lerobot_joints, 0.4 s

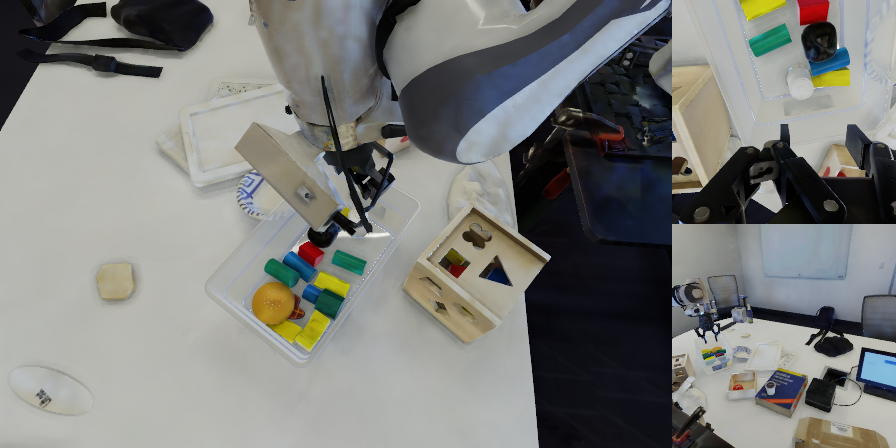R joints 46 43 -23 -102 11 130 152, 555 237 193, -12 -18 -98, 72 -69 3, 54. Camera 557 542 647, 4 -45 -89, -100 -7 -1
{"j1.pos": 45.9, "j2.pos": 42.8, "j3.pos": -22.6, "j4.pos": -101.9, "j5.pos": 11.2, "j6.pos": 130.3, "j7.pos": 152.0, "grip.pos": 60}

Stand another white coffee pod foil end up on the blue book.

{"j1.pos": 48.7, "j2.pos": 57.0, "j3.pos": -25.3, "j4.pos": -87.4, "j5.pos": 12.6, "j6.pos": 122.0, "j7.pos": 153.0, "grip.pos": 61}
